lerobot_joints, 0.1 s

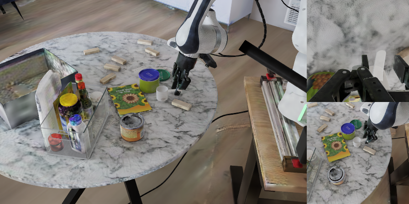R joints -40 18 34 -150 51 181 -79, 450 -82 35, 25 10 -96, -33 94 1, 41. Camera 425 992 814, 8 -78 -62, -99 -10 -1
{"j1.pos": -39.8, "j2.pos": 17.6, "j3.pos": 33.6, "j4.pos": -150.1, "j5.pos": 50.7, "j6.pos": 180.6, "j7.pos": -78.8, "grip.pos": 47}

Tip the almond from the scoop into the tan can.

{"j1.pos": -41.1, "j2.pos": 19.0, "j3.pos": 35.1, "j4.pos": -149.8, "j5.pos": 51.2, "j6.pos": 182.5, "j7.pos": -80.4, "grip.pos": 47}
